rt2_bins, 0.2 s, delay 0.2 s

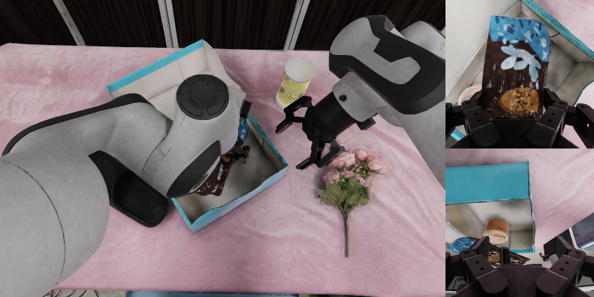R 496 -152 186, -31 56 -77, -88 -47 1, 85. L 492 2 154, 16 -6 -99, -32 -95 1, 72. Camera 217 -12 850, 38 1 -93, 5 -100 1

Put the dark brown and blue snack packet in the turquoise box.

0 126 133 128 126 127 127 0 128 128 101 128 128 128 40
